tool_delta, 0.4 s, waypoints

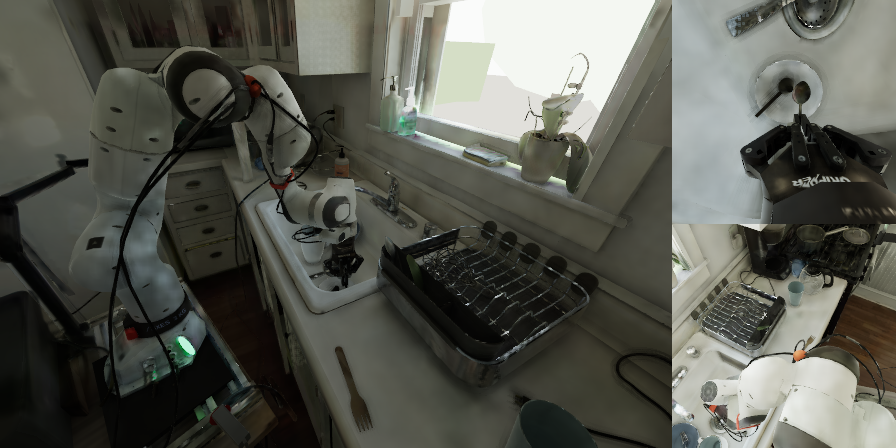R 26 645 648, 4 97 -23, 97 2 24, 6. Camera 553, 0 54 84, 100 0 0

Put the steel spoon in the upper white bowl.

R502502502497499501494
